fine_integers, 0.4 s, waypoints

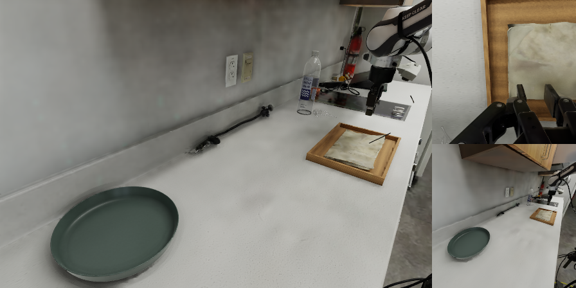R 518 -540 123, 0 -7 -100, -1 100 -7, 28. Camera 383 552 440, 55 -70 -45, -78 -63 3
51762,-53998,12344,128,-31389,1096,2780

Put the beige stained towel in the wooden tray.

done
